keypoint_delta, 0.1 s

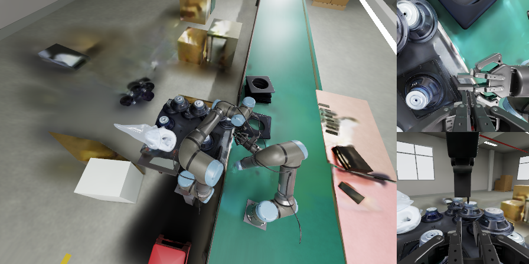R 306 1054 673, -67 0 74, 74 0 67, 23. L 307 985 660, 0 100 0, 68 0 -74, 7. Camera 1304, 1 84 55, 100 -1 0

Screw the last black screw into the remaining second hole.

R500500500497500497503500503 L501496499495499506505499495
